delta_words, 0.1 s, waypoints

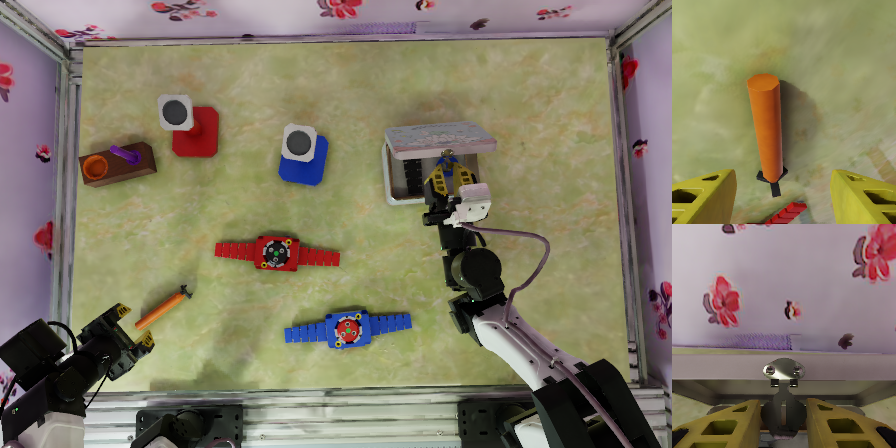R 187 702 156, -10 5 99, 99 0 10, 20. L -370 799 -112, 10 93 36, -57 -24 79, 46. Camera 862, 0 100 9, 100 0 0

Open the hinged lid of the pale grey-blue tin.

R down 9 away 15 tipnear 12 tipright 2 close 3 L down 1 near 1 tipleft 1 close 1
